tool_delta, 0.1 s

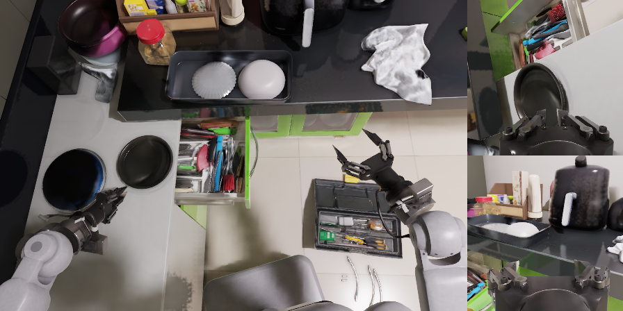R 221 812 347, -45 25 86, 88 -3 47, 88. L -410 919 253, 21 72 66, -22 69 -69, 17. Camera 1004, -9 93 36, 100 10 0

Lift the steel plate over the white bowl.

L496512504500500499501
